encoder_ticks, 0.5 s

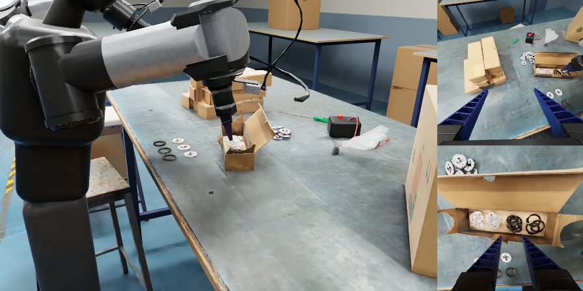R joints -106 -48 77 -103 -88 76 9, 407 -26 75, 31 8 -95, -27 -95 -17, 46. L joints 66 78 100 -140 107 52 73, 340 323 258, 78 -21 -59, -26 -97 -1, 103. Camera -2 -926 439, 36 86 -38, 92 -39 -1
844,1501,2927,876,1046,2915,2148,46,2801,2934,3186,458,3263,2638,2883,103

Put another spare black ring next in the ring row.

866,1505,2942,884,1068,2895,2143,45,2801,2934,3186,458,3263,2638,2883,103
